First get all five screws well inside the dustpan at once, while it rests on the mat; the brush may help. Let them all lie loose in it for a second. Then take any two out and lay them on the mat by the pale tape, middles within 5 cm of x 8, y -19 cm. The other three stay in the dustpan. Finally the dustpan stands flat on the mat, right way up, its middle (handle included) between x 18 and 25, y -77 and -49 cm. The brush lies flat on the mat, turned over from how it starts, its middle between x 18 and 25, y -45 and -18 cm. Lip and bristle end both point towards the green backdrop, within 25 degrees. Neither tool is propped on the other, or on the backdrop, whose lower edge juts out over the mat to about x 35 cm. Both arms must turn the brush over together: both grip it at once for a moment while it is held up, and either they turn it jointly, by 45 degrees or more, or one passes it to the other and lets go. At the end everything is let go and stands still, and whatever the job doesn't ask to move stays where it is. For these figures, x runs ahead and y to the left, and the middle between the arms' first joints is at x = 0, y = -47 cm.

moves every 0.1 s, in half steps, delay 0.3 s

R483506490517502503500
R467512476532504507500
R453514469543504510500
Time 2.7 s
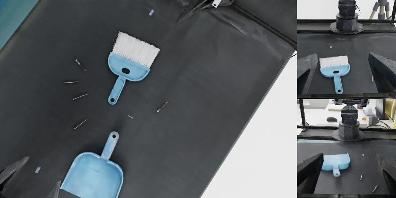C584 R504607302443501418418496557063 L455609235556506583583498444063

R447510468544504511500
R446512471543502510500
R445514472543502510500
R445514472544500508500
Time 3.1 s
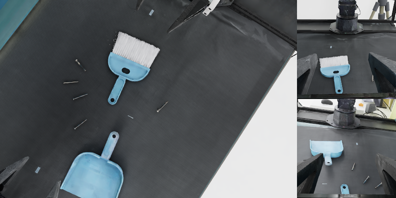C584 R499610298442515420419483556063 L455609235556506583583498444063

R444516475544498508500
R444516478543496507500
R443516481542494505500
R442518482540494502491
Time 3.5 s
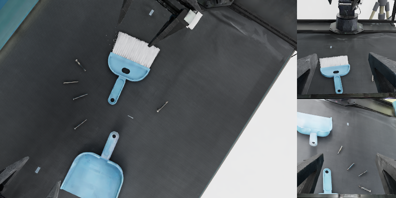C584 R490616293441535427420465548063 L455609235556506583583498444063

R443520483539494500491
R444522485539490500489
R445522487539488500494
R446524491538488498491
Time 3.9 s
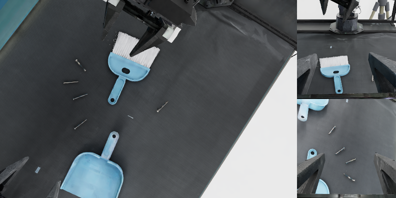C584 R481622290443553437419451532057 L455609235556506583583498444063

R445526494537486497494
R446528496538484496491
R446530498537484494494
R448532502534482494491
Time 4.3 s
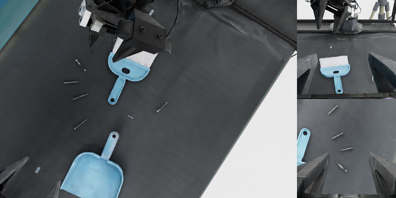C584 R473630287449570449416447510046 L455609235556506583583498444063

R450532505533480492494
R450536508532480490491
R452538508531480489494
R456542510530478487495
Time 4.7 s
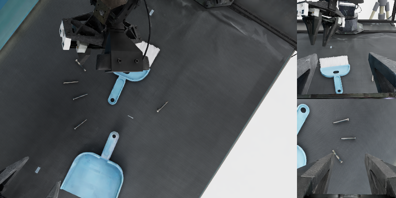C584 R465640287459583463414451486035 L455609235556506583583498444063

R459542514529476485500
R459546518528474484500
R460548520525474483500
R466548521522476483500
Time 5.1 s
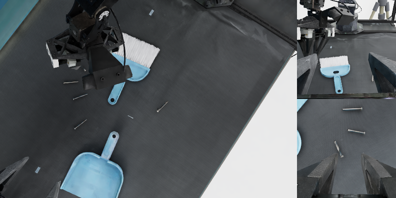C584 R458651289472593477413465464027 L455609235556506583583498444063

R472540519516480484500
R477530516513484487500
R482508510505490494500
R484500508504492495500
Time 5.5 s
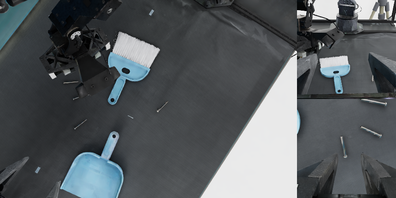C584 R454664292487599490418484445026 L455609235556506583583498444063

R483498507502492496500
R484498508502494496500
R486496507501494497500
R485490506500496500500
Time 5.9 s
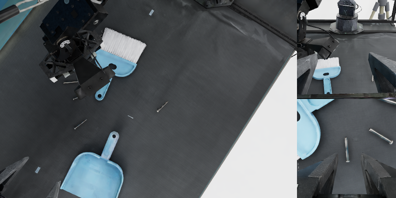C584 R452670294495600496421493439026 L455609235556506583583498444063

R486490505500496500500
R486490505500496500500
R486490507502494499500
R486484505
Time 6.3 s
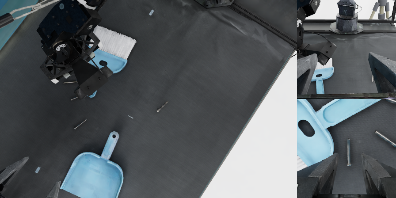C584 R451674295499600498423498436026 L455609235556506583583498444063

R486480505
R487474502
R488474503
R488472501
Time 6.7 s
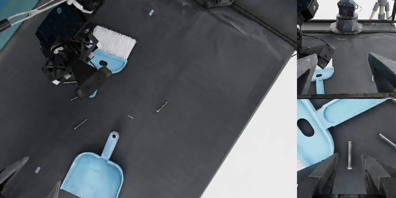C584 R451677295501600500425501434026 L455609235556506583583498444063

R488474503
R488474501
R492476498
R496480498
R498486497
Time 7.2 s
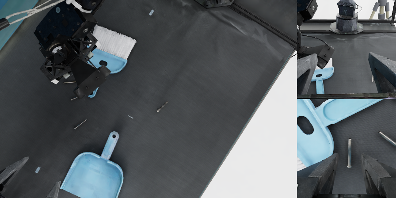C584 R450676296501600501425501434026 L455609235556506583583498444063

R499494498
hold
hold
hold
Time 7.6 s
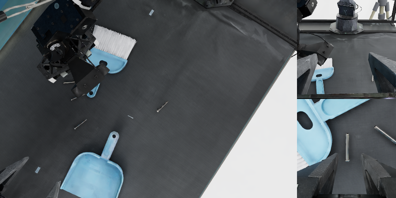C584 R449674296500600500425500434026 L455609235556506583583498444063

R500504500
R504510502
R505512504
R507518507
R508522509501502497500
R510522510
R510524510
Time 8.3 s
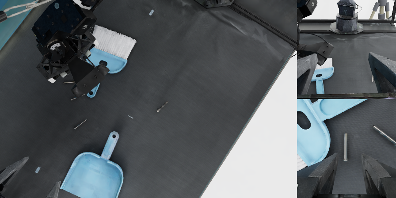C584 R449674296499600499425498433026 L455609235556506583583498444063

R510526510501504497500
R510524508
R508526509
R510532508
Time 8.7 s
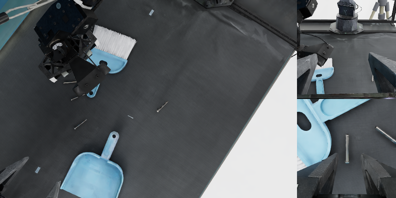C584 R449676296498600498425498434026 L455609235556506583583498444063

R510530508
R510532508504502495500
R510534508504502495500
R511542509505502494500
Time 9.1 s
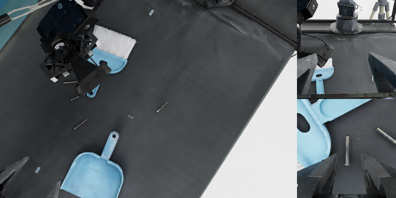C584 R449677296497600498425496434026 L455609235556506583583498444063

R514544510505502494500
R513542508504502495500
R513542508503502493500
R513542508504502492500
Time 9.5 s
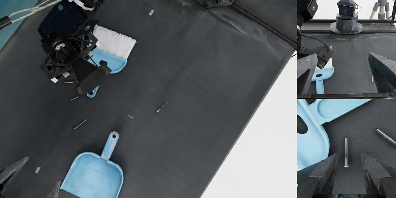C584 R449678296497600498425496434026 L455609235556506583583498444063

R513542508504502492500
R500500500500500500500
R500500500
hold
